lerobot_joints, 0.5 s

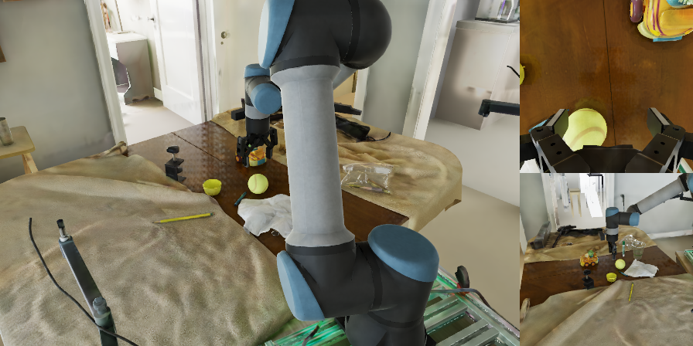R joints -196 -62 95 -123 -90 -27, 639 -40 86, -1 0 -100, 19 -98 0, 85. Camera -331 437 652, 78 -39 -49, -45 -89 0
{"j1.pos": -195.8, "j2.pos": -61.5, "j3.pos": 95.4, "j4.pos": -123.3, "j5.pos": -89.9, "j6.pos": -27.0, "grip.pos": 100}

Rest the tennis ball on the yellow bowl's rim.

{"j1.pos": -195.1, "j2.pos": -64.3, "j3.pos": 106.9, "j4.pos": -132.6, "j5.pos": -89.7, "j6.pos": -25.0, "grip.pos": 100}
